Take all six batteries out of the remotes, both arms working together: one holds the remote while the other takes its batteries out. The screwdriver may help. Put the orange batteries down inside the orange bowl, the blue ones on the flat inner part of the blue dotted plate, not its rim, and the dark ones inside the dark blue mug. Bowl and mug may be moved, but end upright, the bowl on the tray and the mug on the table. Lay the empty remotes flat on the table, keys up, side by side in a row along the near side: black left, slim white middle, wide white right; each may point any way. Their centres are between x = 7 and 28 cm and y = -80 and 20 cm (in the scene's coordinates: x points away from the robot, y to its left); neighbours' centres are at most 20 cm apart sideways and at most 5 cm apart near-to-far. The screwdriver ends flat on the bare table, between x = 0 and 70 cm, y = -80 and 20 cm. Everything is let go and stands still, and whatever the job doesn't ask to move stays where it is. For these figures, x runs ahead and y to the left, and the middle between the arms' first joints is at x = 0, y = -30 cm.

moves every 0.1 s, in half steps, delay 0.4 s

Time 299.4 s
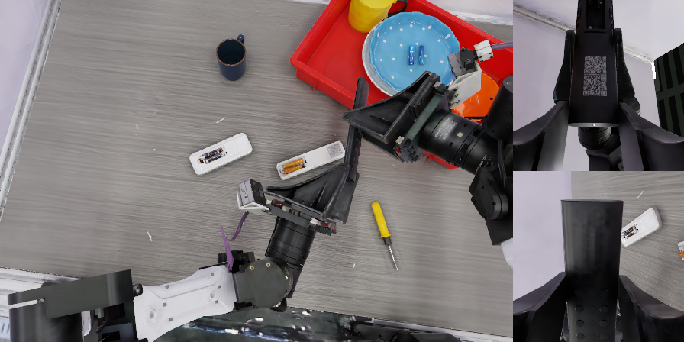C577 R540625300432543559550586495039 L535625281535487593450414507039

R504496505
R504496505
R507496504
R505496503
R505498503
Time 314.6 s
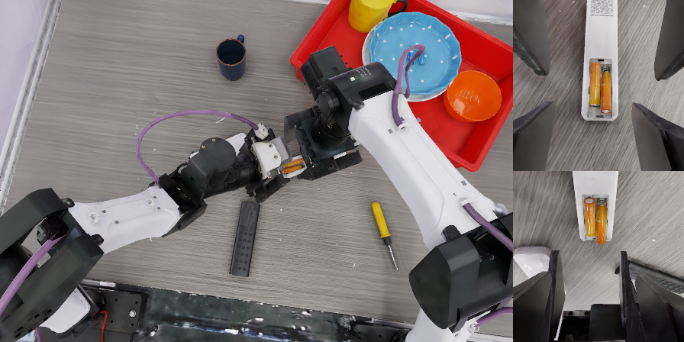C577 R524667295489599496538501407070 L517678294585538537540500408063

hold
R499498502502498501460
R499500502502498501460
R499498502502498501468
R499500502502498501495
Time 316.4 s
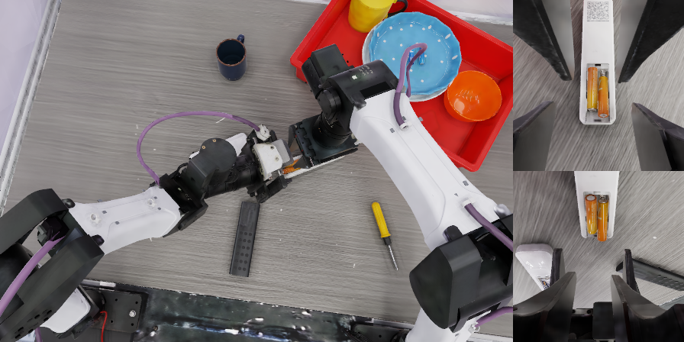C577 R524667295488599496538501407029 L518677294586537536538501408063

hold
L504518500
L512534499501502498500
L518548501
L521554500
R500522496499502497500 L518536501
R500538496 L514512503504502493500
R498550495500504496500 L512500507507500492500
R496546500502504496500 L510498507505500491500
R492534507505504496500 L507502504503500495500
R494530511505504498500 L504506502
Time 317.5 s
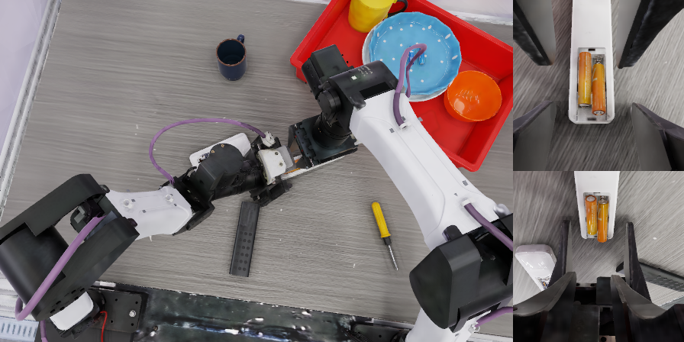C577 R524668295489599496538500407029 L519686293585540534537500407063

R495528509 L504506500
R496532503 L504508502
R496528503 L503510499
R496522503 L503512499
R497518501 L503512499
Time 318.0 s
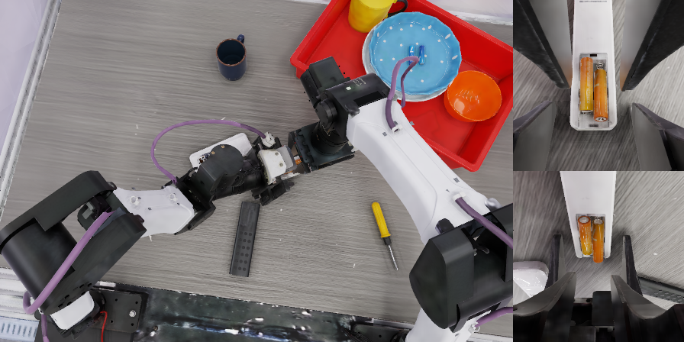C577 R524674294488599496537500407029 L520686294586537535537501407063

R497516501 L502510501
R498516499 L503508499
R499516497498502495500 L501508498501500498460
R499516497498502495500 L501508498498500499460
R499516497498502495500 L501508498498500499470
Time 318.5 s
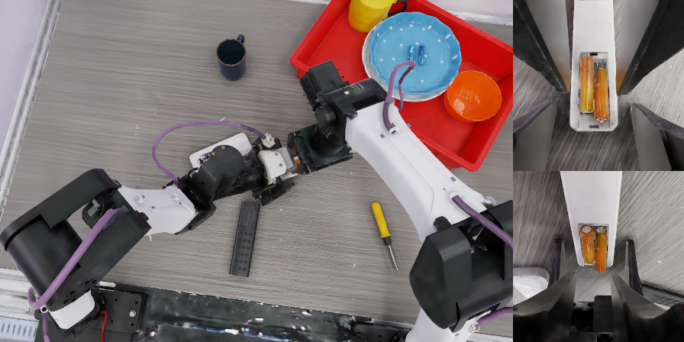C577 R524676294488599497537502407029 L520687295586537535537501407063

R499514497 L499510497498500499488
R499512497 L499510497498500499488
R501508498 L497508496497500501488
L496508495
L496508495
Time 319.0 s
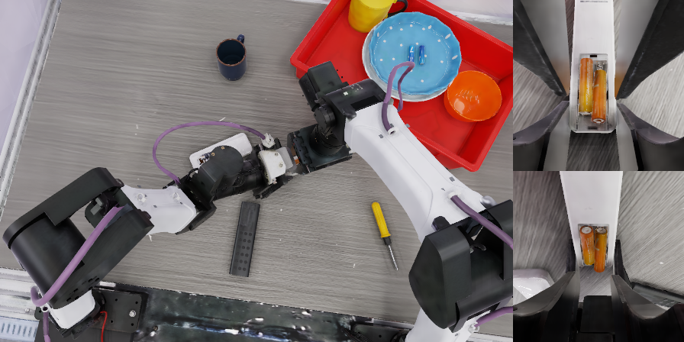C577 R524677295489599498536502407029 L521687295587535535537501407035

L496510495
L496508495
L496504495
L496500495
L496500495
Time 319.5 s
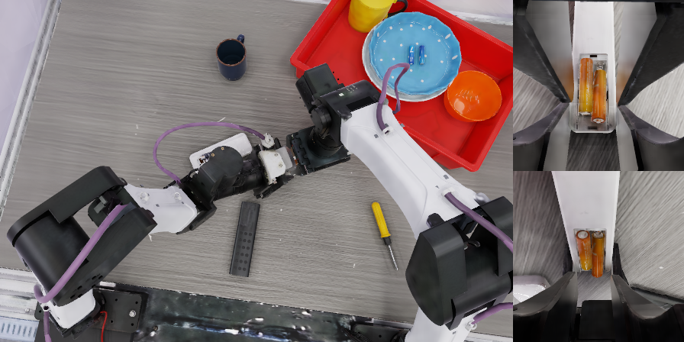C577 R524678294490599497535501406029 L521687295587534536537501407035

L496500495
L496500495
L496500495
L496500495
L496500495
L497502496
L497502496
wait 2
R500506500
R502512501
R502518501
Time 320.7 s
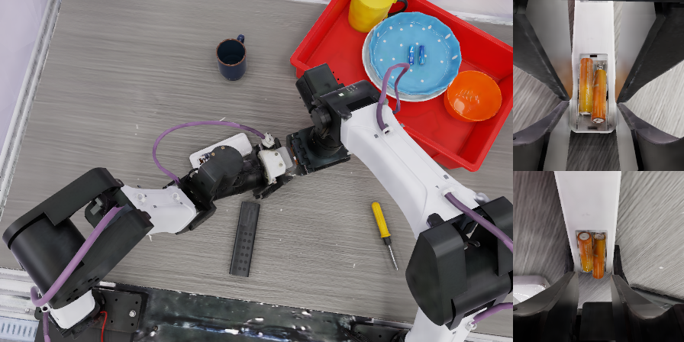C577 R524678294490599497535501406029 L521687295587536535537501407035

R502520501
R501520503
R501520503
R500520504
R500520504
R500516504
R501514503
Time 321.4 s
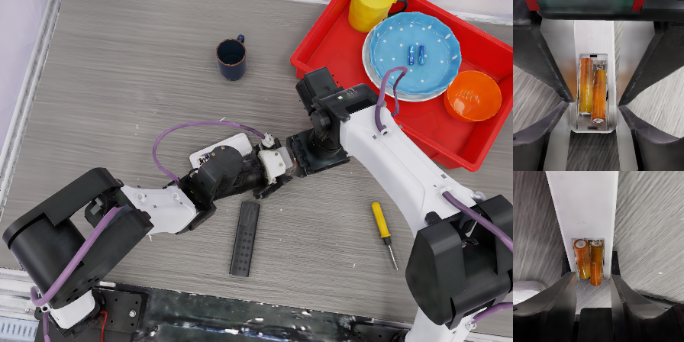C577 R524680294490599497535500406029 L521687295587536535537500407035

R500512500
R500510500
R500510500
R499508502
R500508500
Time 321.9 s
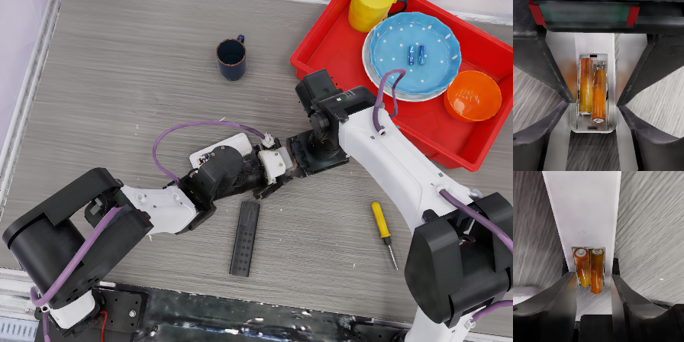C577 R524682294491600497535501406029 L521687295587536535537500407035

R500506500
R500506500
R498506499
R498506499
R498506499
R500506500
R500504500
R500504500
R500504500
R500504500
R502504501
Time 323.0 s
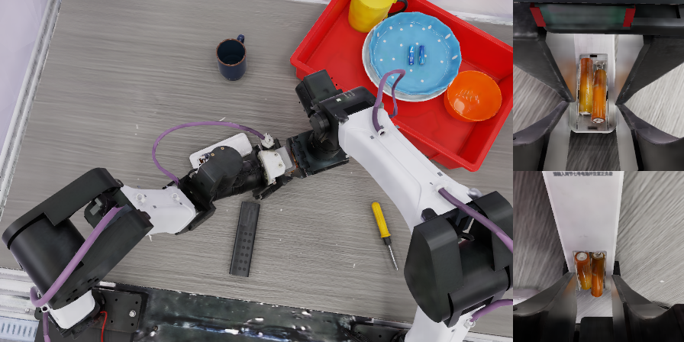C577 R524683294491600497535500407029 L520687294587536535537500407035

R501500503
R499496506
R497496505
R497496505
R497500505
R497502505
R497506505
R497508505
R497508505
R499508506
R497508505
R497508505
R497508505
R497508505
R497508505
R497508505
R497508505
R499508506
R497508505
R497508505
R497508505
R499506506
R498506508
R496506507501500498485
R496506507501500498485
R499508506499500497489
R501508507499500497495
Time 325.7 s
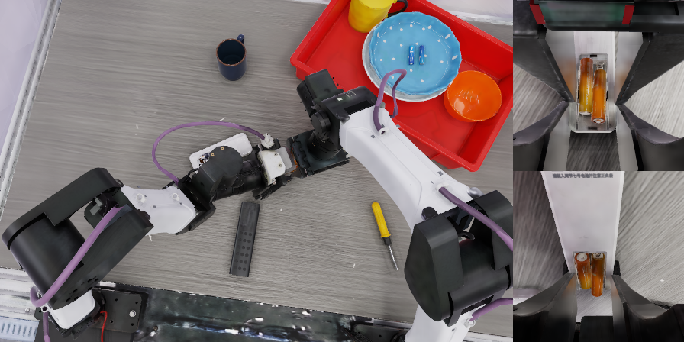C577 R524683294489599496535500406029 L520687294587536535537500407035

R499506506499500497495
R499508506502500496495
R499506506502502496506
R501508507
R501508507
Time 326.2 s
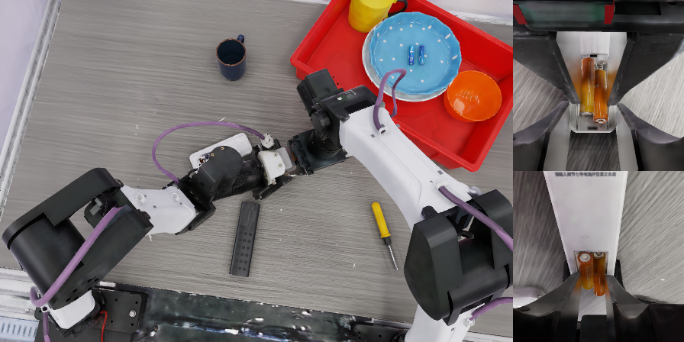C577 R524683294489599496536500407019 L520687294587536535537501407035

R499508506
R499506506
R501506507
R499508506
R501508507
R499506506
R499506506
R499508506
R499508506
R499506506
R500500504
R500494504
R501488503
R499480502
R499472502
R499464502
R498450504
R499436502
R498436504
R498440504
R499448502
R499452502
R498452504
R498452504
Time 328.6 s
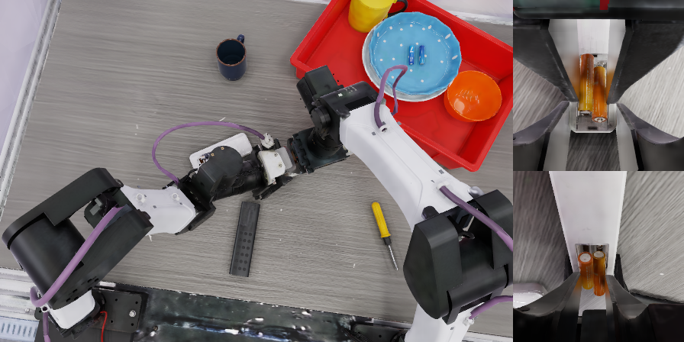C577 R524681294489599495536499407019 L520687294587536535537500407035

R498456504
R499464502
R502470501
R501476503
R498486504
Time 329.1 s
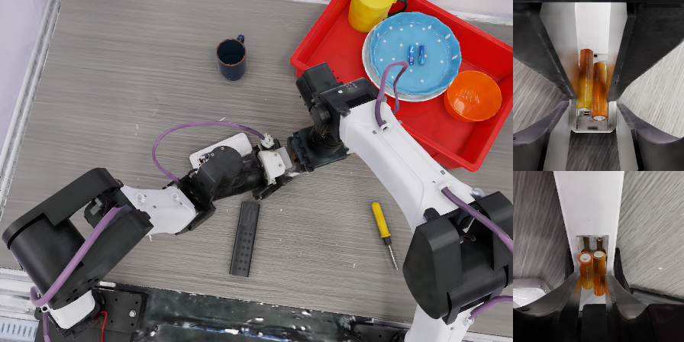C577 R524679294490599494536498407019 L520687294587536535537500407035

R498498504
R499506502
R499506502
R499506502
R499506502
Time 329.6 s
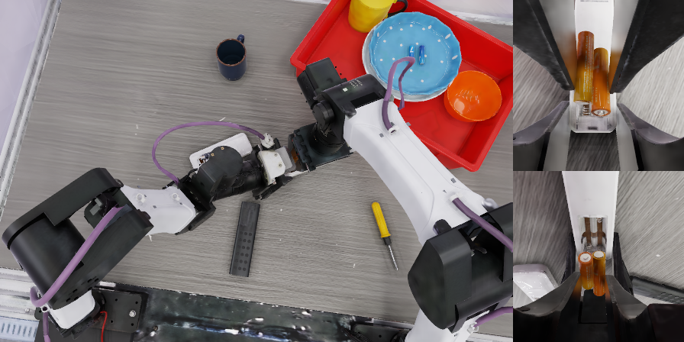C577 R524674294490599497535500406019 L520687294587536535537500407035

R499506502
R499506502
R499506502
R499506502
R499506502
R524492511502492496500
R550478520506486494500
R564472525507484492500
R582464529508480489500
R591458524508478486500
R581458519505476487500
R584454518508474486500 L502484501504500493490
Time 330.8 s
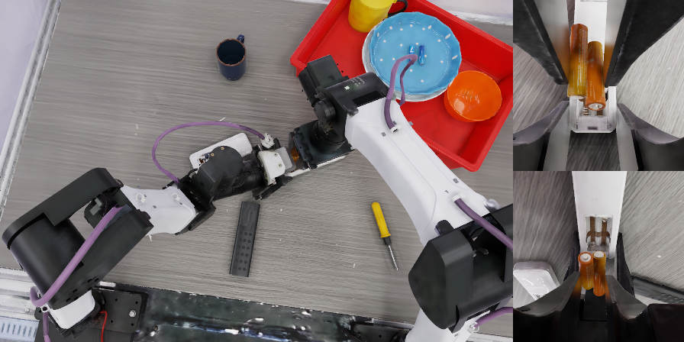C577 R525673296490600499538503408019 L520687294587536535537500407035

R587454520508474486500 L502470501507500488490
R584460513506476485500 L502462501507500483490
R590460519508474486500 L504450497505498478490
R593464521509472484500 L509436496502494471490
R585468519508474486500 L513428498503494470490
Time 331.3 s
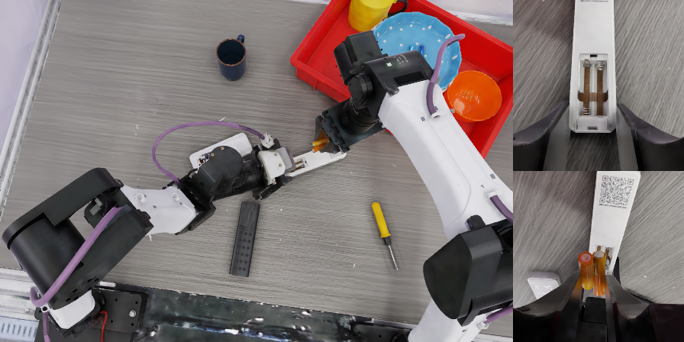C577 R538667303495600504547506412019 L520687294587536535537500407035

R591472522509472484500 L518416501496488466490
R593474525509472484500 L522406505493482462490
R587478524509472484500 L526400507491480461490
R592480527509472484500 L528390506492478457490
R594486528509472484500 L529382509491474454490
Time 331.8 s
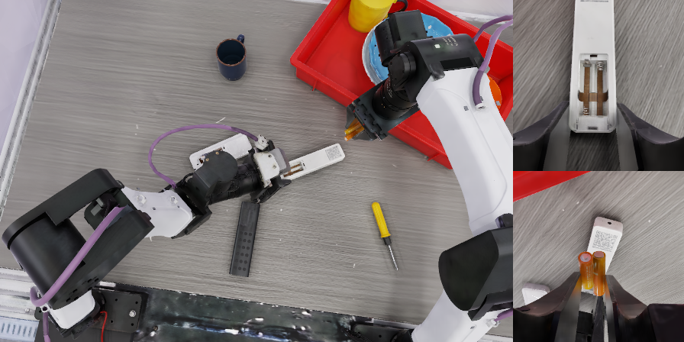C577 R553661309500600510558508419019 L520687292588533535539494408035

R586490526508474486500 L526384512492474457490
R590492531509474484500 L524382511492474457490
R592496536509472484500 L524380511491474454490
R586498539510472485500 L519386510492474457490
R590500544510472485500 L520388509489476453490
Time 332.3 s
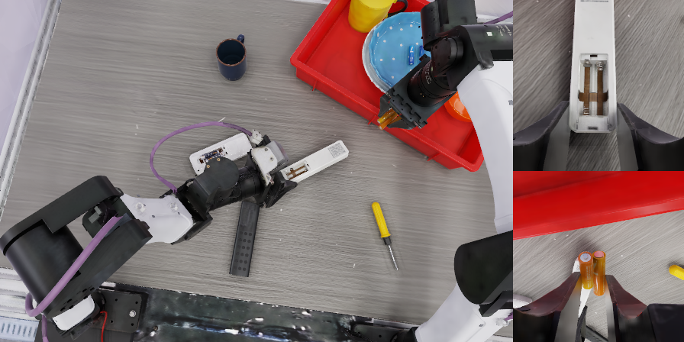C577 R568656314505598517569509428019 L522683290587529540547477415035

R592502545511472483500 L519388508488476450490
R585500544513474484500 L518390510492478452490
R589506546513472484500 L519386508491478450490
R592508548513472484500 L519380508490478447490
R587510549515474485500 L517378507492478448490
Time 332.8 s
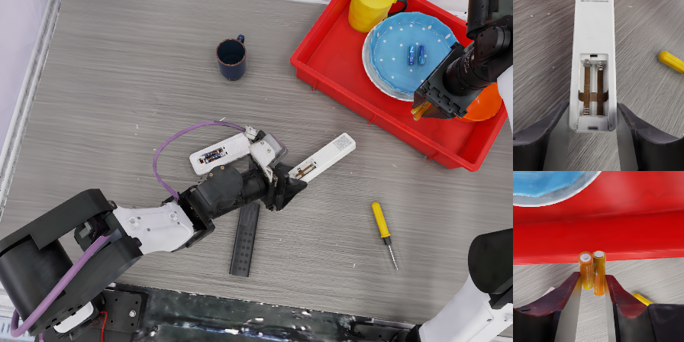C577 R583654318508597523578508438019 L526676288585525546552460425035

R591516551514472487500 L517376507492478448490
R585518548514472487500 L515378506492478448490
R578516549515472490500 L512380507494480449490
R557514542514478491500 L509390509497482455490
R547510539513480493500 L506392510500484457490
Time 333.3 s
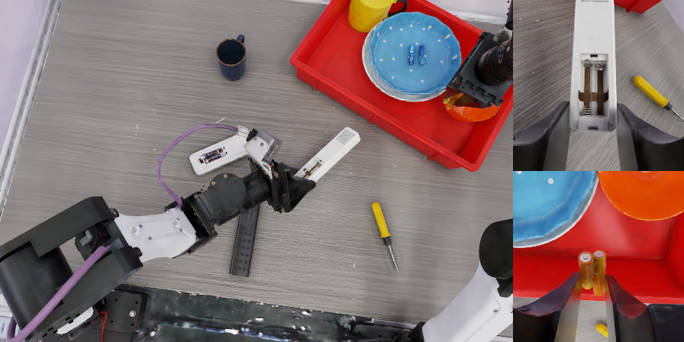C577 R598654324512595529586505449019 L529671287583520552553442438035

R540506540515482494500 L506394510502486458490
R538506539514484496500 L507394508504488459490
R541508534511486497500 L507394508505488462490
R537508532511488497500 L505396507507490463490
R532506529511488497500 L505398507508490464490
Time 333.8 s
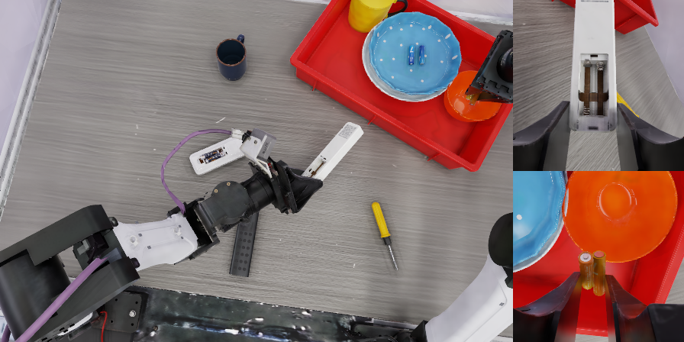C577 R609657328514593534591501459019 L531666286580516558550430449035

R528506529511490497500 L505398507510490465490
R528506529510490499500 L504400509509490466490
R529508527508492498500 L505400507509492466490
R525508525508492498500 L504402509511492467490
R521506520507494499500 L504402509514492469490
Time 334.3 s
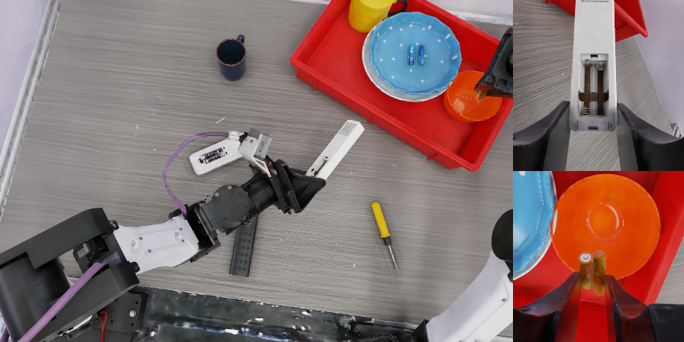C577 R614658331514591538594501465019 L532664286579514560547424455035

R515504519507494499500 L504402509516494470490
R512504520509496500500 L504404509515494472490
R513504518509496500500 L502404508515494472490
R513504518508498502500 L502406508515494472490
R510506515 L502410508514496474490
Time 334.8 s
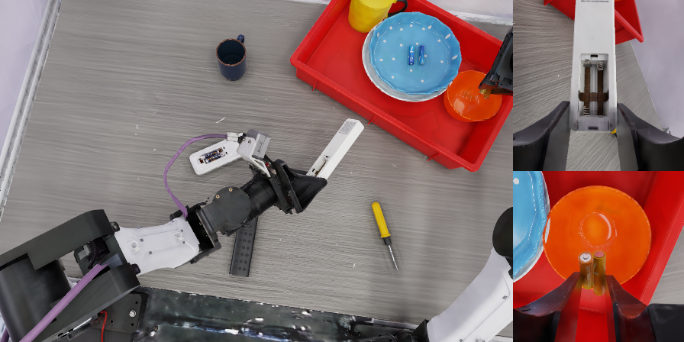C577 R617658332514591539595500467019 L532663286578513561546422458035

R507508508 L503430506511498479490
R502504505 L503460504508498486490
R497496505 L503482504504500493490
R498490504 L504496502
R499492502 L502504501
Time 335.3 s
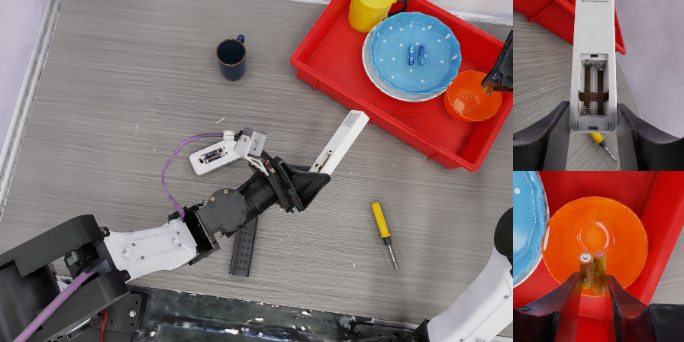C577 R618659334513590542595501468019 L532655287577504563541420456035

R499492502 L502506501
R498496499 L503508499
L502508501
R497500496 L502508501
R497502496 L502508501
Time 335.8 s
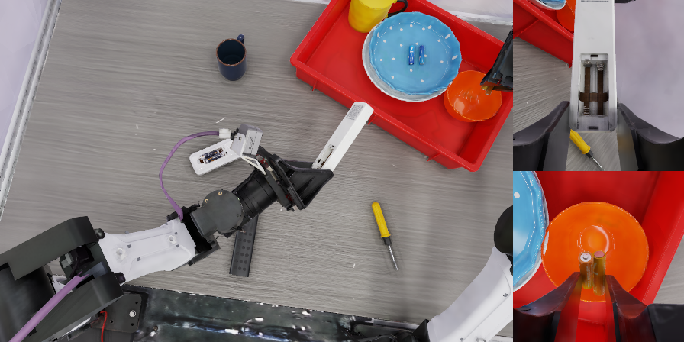C577 R619659335512590543595502469019 L532650287577498564536419454035

R497502496 L503510499
R497502496 L500510500
R498502495 L500510500
R500502496 L500512500
R500502496 L501510498
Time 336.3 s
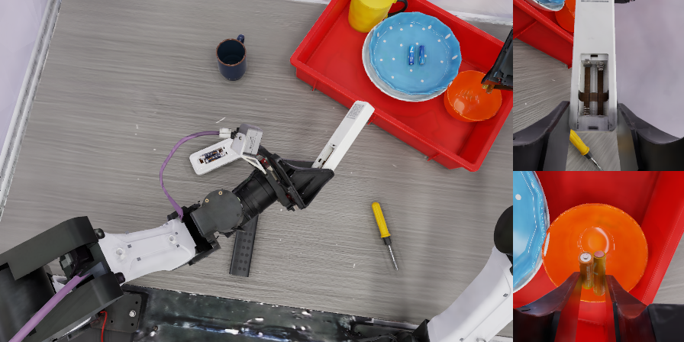C577 R619659335513589543595502469019 L533650287577498564536419454035

R498502495 L501510498
R498502495 L501510498
R498502495 L501508498
R500502496 L500508500
R500502496 L500504500
R500500496
R497500496
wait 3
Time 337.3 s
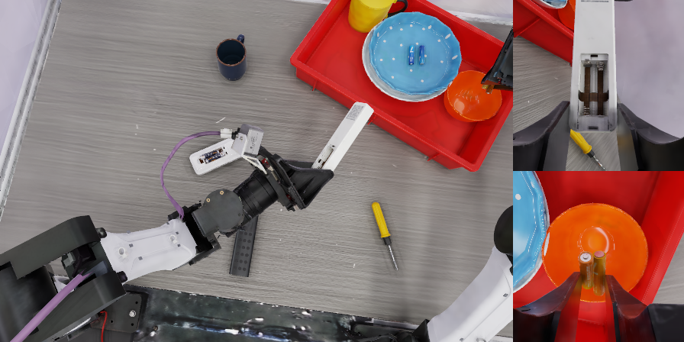C577 R619659335513589543595502469019 L533651287577499564537419454035

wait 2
R502518501 L504486497491498486490
R502538501 L508472493483496473490
R503554504 L514460491475494462490
R506552515506500497500 L516448491471492453490
R509540525513500493500 L515438492469490447490
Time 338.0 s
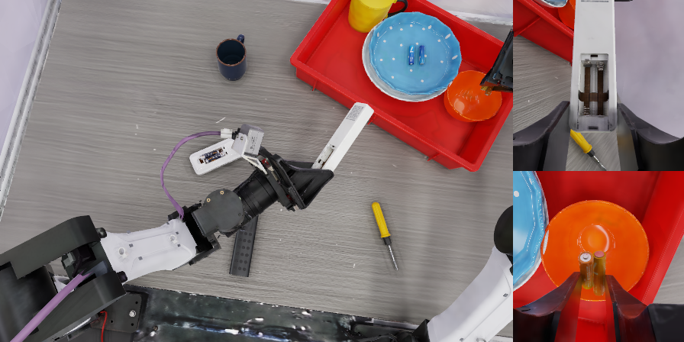C577 R618660335512590542595502469019 L533651287577499564537419454035

R511536531515500492500 L511436497469488444490
R511532531515500494500 L508436498469488444490
R513524530515500494500 L507438499469486444490
R513518530515500494500 L507438499467486443490
R512522525512500495500 L507438499467486443490
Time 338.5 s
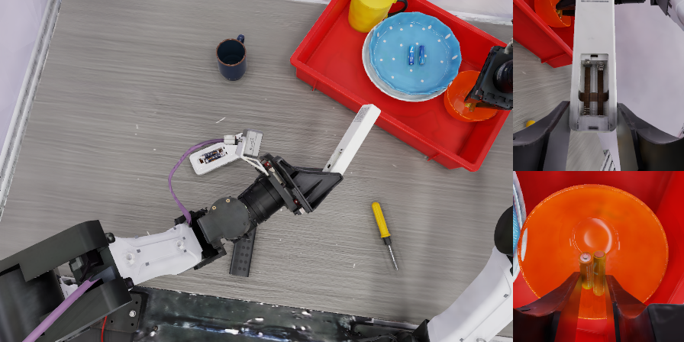C577 R617673331510593536595502469019 L536646284576495565521408468035

R507516520509500496500 L505440498467488443490
R507506520509500496500 L503442499466488445490
R507502520508500498500 L503444499466488445490
R508500515506500497500 L503446499465488447490
R506502515505500498514 L503450499465488447490
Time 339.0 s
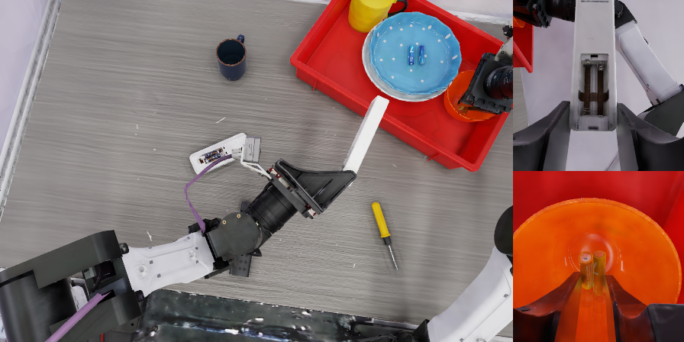C577 R618679333511591539595502469019 L540636282570487570494401487035

R504502514505500498510 L503454499465488447490
R505502512504500497508 L498472504474488463490
R502504508 L494488506483490477490
R503486504 L491502509490492490490
R502466501 L493506510493494496490
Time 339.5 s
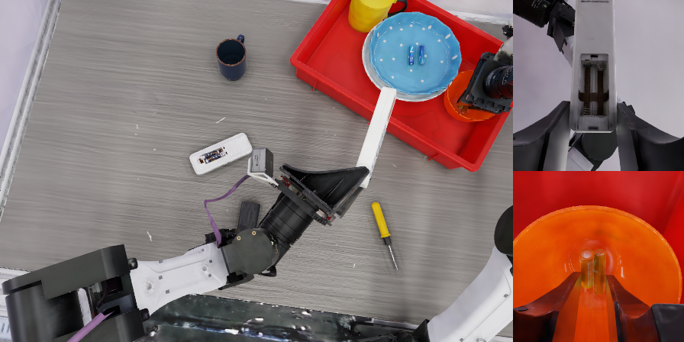C577 R618679334512590541595502469025 L543626281561480577464407505035

R503436499 L493506508496496498490
R501408498 L496506507
R500394496 L498506504
R498422487 L499504502
R479428475498500508500
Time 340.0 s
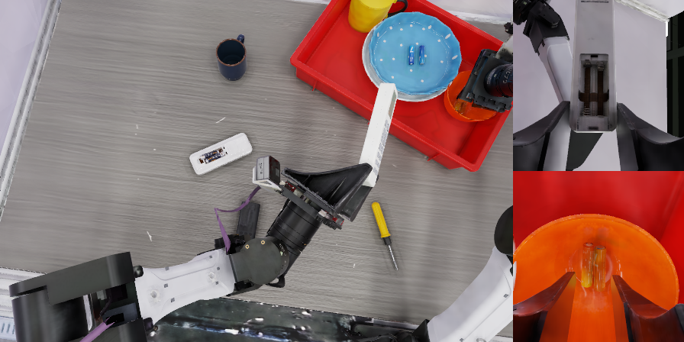C577 R618678335512590543595502469029 L543622281556480581452413511035

R463434467501502514500
R451418464506504519500
R439398465516506525500
R427392467521506528500
R416404466521506532500
